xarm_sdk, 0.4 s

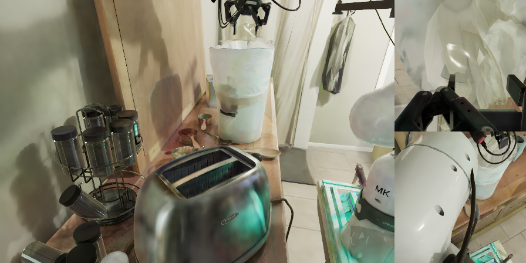R 387 -356 362, 6 -35 -94, 99 -8 9, 66. Camera 272 532 426, 28 -86 -43, -95 -30 -2
arm.set_servo_cartesian([386.7, -355.8, 361.6, 174.4, 20.0, 83.7])
arm.set_gripper_position(644)

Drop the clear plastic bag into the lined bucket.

arm.set_servo_cartesian([382.1, -359.8, 360.4, 175.7, 22.0, 83.7])
arm.set_gripper_position(547)
